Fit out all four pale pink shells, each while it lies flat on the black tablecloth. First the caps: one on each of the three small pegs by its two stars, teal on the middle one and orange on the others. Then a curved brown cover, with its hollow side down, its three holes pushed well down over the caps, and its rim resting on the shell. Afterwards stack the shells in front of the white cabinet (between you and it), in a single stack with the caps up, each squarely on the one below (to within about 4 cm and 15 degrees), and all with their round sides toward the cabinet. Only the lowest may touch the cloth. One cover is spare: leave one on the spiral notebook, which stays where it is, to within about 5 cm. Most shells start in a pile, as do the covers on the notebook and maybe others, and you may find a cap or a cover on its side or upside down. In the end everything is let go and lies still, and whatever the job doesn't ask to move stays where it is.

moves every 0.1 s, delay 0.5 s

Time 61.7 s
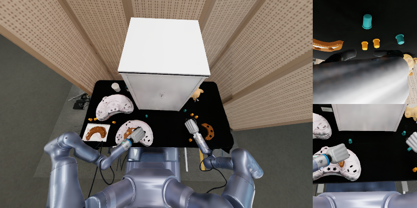C568 R581702282549577540438499578034e600616219 L466702259476596513578511561038e406607243

R500502499 L501504499
R500502499
R500502499
hold
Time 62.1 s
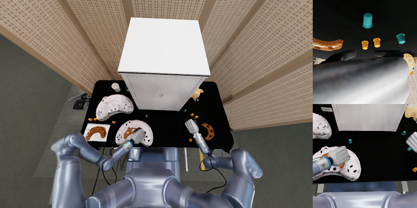C568 R582702283550576540438500578034e600616219 L466705259472594519579512560038e408611243

hold
hold
hold
hold
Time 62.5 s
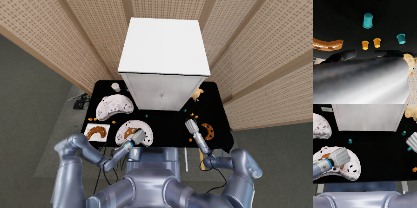C568 R582702283550577540438500578034e600616219 L465706258470593520580512559038e409614243

L500502499
L500504499
L499506499
L499508499
L499509498
L500507497
L499506498
L499506498
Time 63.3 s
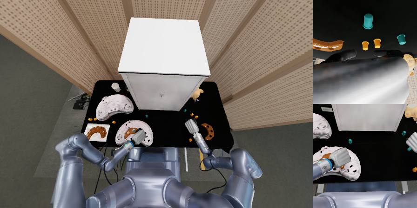C568 R582702282550577540438500578034e600616219 L466707259470593522580512559038e410614243

L499505498
L500503497
L500501498
hold
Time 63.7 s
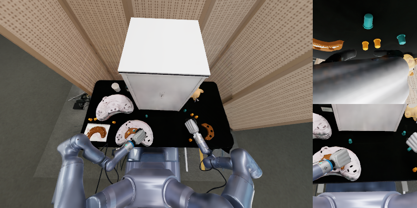C568 R582702282550577540438500578034e600616219 L466709259470593522580512559038e410616242

hold
hold
hold
hold
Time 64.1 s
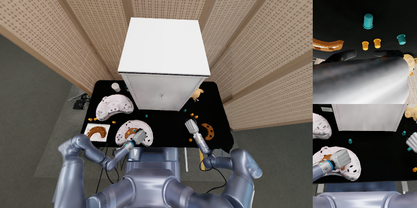C568 R582702282550577540438500578034e600616219 L466711259470593521580512559038e410617242

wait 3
L499500500500499499515
L499500500500499499515
L499492501500500500511
L500484501
L488488507
L477496511
L472500510
L480500507
L486500505
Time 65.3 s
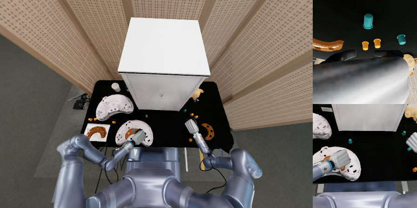C568 R582702282550577540438500578034e600616219 L466709258470593520580513559041e409616242

L493505502
L498509499
L501510497
L501506498
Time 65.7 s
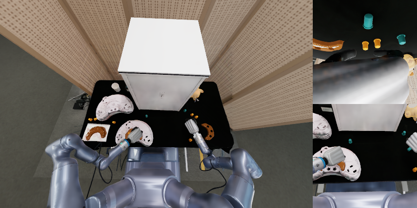C568 R582702282550577540438500578034e600616219 L458707261471594520580512559041e405610241

L500503496
L501502493
L501501493
L501502493
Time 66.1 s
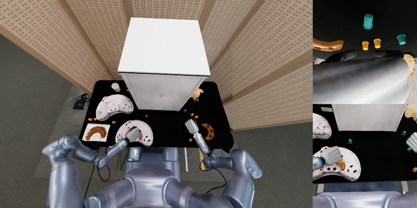C568 R582702282550577540438500578034e600616219 L455709262470593521580512559041e403610241

L501504493
L501503494
L501503495
L501503495
